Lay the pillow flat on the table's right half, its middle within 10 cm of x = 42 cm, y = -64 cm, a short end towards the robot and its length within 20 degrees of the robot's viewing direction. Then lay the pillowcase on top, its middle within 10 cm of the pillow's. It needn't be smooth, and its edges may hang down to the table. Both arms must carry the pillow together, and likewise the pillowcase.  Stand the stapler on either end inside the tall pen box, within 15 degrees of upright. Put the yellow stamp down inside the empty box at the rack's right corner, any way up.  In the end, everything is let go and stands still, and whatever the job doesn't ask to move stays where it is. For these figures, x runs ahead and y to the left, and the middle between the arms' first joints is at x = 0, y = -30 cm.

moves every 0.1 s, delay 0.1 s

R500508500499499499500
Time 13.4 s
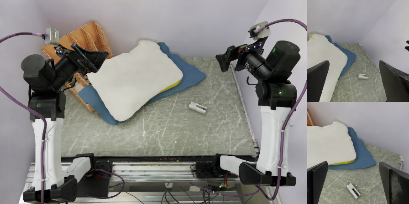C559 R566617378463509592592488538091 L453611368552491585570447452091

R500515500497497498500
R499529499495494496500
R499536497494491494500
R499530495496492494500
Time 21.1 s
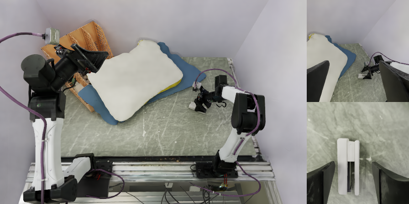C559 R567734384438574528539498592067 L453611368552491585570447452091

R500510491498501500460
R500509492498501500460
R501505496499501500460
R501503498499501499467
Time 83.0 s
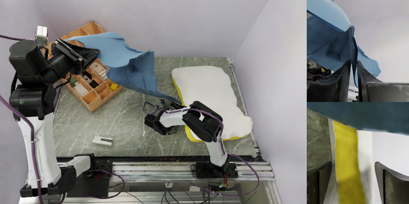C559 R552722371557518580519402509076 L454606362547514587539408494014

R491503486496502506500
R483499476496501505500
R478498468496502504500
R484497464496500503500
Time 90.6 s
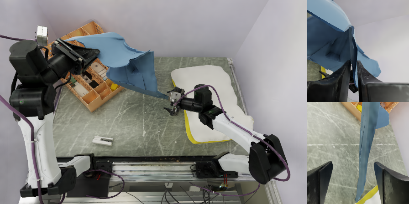C559 R517692365411527536517446583048 L454607362547514587539408494014

R496496497499498502460
R496496497499498501460
R497497498499499501473
R498500497499499500492 L499498500
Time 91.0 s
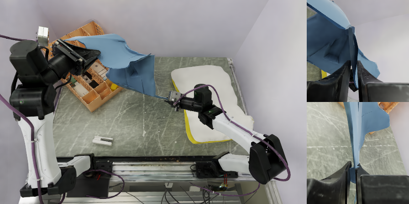C559 R516690365410525536518446583008 L454607362547515587539408495014

R499503497499499500493 L500496499
R500503498499499500493 L500496499
R501503498 L500497499
R501503498 L500497499
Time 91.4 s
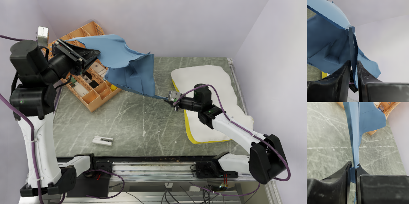C559 R515690365410525535517447583008 L454607362547515587539408495014

R501503498 L501497499
R501503499 L500497499
R501503499 L501497499
R501503499 L501497499
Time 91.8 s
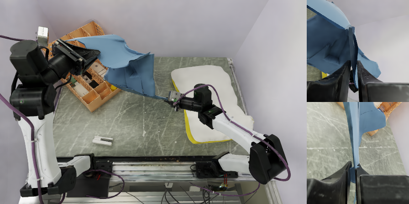C559 R515690365410525534517447583008 L454607362547515587539408495014

R501503499 L501497499
R501503499 L501497499
R501503500 L501497499
R501503499 L500497499
R501503499 L500497499
R500503499 L500498499
R501503499 L500498499
R500503499 L500498499
R501503499 L500498499
R500502499 L500498499
R501502500 L500498499
L500498500
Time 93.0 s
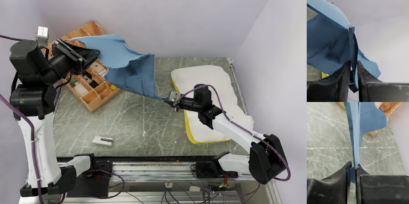C559 R515690364409525534517447583008 L454607362547515587539408495014

L500498499
hold
R495491505503500498493 L490492496504499499490
R490482512506500496493 L482487492507498497490
R485470519510500495493 L472481488511497496490
R480460525514500494493 L468477486514497494490
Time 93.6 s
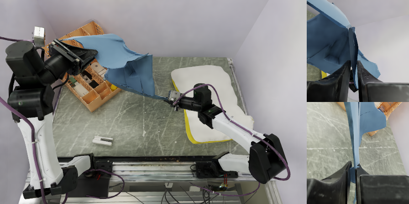C559 R514687367410525535517446582008 L449605360545511589538408492014

R482463522514500493493 L473479488513499495490
R488464523515501492493 L476482493513501494490
R494464525516502491493 L477485497513502493490
R498469522514503491493 L479491501510501493490
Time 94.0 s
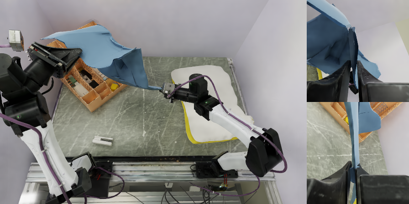C559 R509677373410524537514435575008 L441599355543495590534408479014

R511473523515506490493 L488494505510502492490
R524475522515509490493 L498497509510504492490
R532476523516511490493 L500502514509503490490
R540473525517513490493 L500505519509502488490
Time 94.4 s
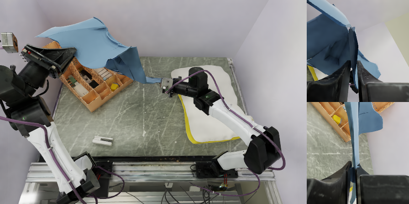C559 R511672379413525542511427567008 L441598355548484586529410467014

R546467526518515490493 L499506523509500486490
R548465526518515489493 L499506524509499485490
R537470520515513491493 L495503519506497487490
R540472515515514491493 L497504523506498487490
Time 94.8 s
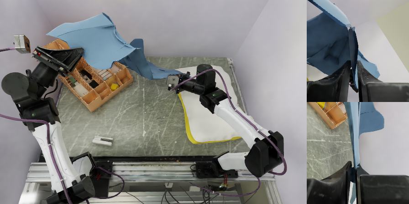C559 R520668384419525552512419558008 L444601359551473582521412458014

R544473510515516491493 L499507528506499486490
R547476509515517491493 L499510532504500486490
R552484502513523492493 L500513539502503487490
R552493494511526493493 L502515542500506489490
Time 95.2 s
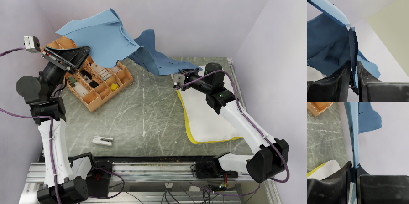C559 R531661387427522565513412545008 L449602364555463575511415449014

R542497494508522495493 L500513535499504491490
R544497491508524495493 L501512536499505491490
R545499489508526495493 L503511536499506492490
R540501489507523495493 L503510533499505492490
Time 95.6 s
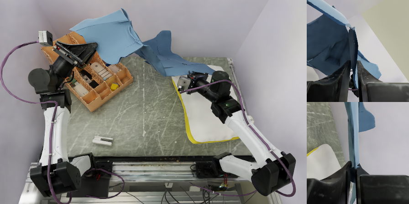C559 R542662384441519578519409536008 L453606373562459567503416446014

R541499486507524495493 L507514539497507492490
R541497487508526495493 L510512539498507492490
R538497487508524496493 L510508536499506493490
R538496486508525496493 L511508540499507493490
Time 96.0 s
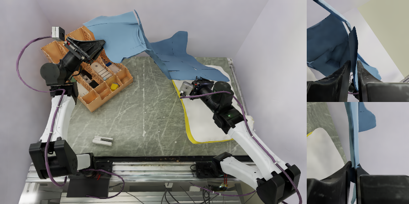C559 R550665379456518588521407529008 L459612383568458560493415448014

R539493487509526496493 L512505540500507493490
R537492487509525496493 L512503538501506493490
R538494484509526495493 L514506541499507493490
R539494483509527495493 L516509541498508493490
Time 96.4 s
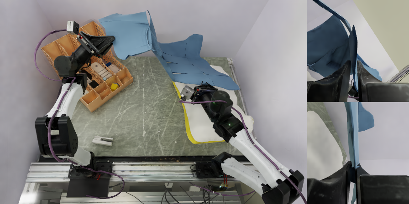C559 R557667376473514595523405521008 L466615393574454550485417447014

R537493483509526495493 L514508539498507493490
R538495480507525496493 L517512540495505494490
R540496477506525496493 L520515539492503495490
R542498473505525497493 L523515540491501495490
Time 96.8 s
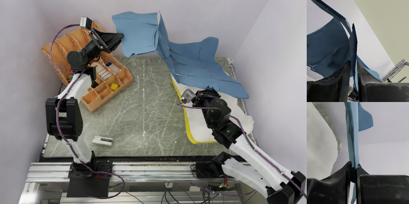C559 R564668372489511599522403513008 L473619400577452542478418446014

R536497477504521497493 L517513536490499495490
R534500478503521497493 L518517540489497496490
R533502477502521497493 L520521544488496496490
R533504474502522497493 L525523548487496496490
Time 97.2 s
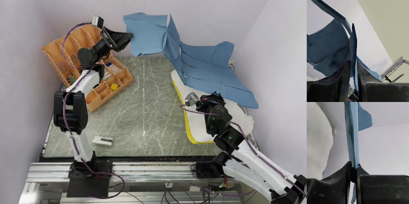C559 R572670366505508600521402507008 L482622405580452536474418449014

R530503477501520497493 L519522547487495496490
R530503478501521497493 L520525548486494497490
R529504478501521498493 L521526549487494498490
R529506476501522498493 L524528551488494498490
